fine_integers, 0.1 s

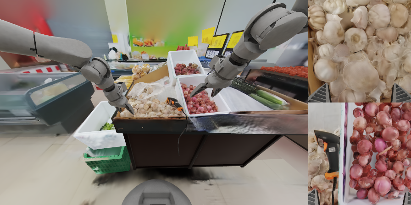R 505 -264 233, 51 2 -86, 3 -100 0, 119. L 523 213 91, 37 -9 -92, -25 -97 0, 89. Base. Camera 46 24 474, 84 0 -54, 0 -100 0
50460,-26412,23301,-30196,-501,-8307,11878,52318,21326,9104,30111,-3772,5967,8884,0,0,0

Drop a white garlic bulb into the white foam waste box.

50458,-26411,23301,-30206,-497,-8331,11878,52637,21280,8207,30118,-3765,5930,9090,-4,3,5
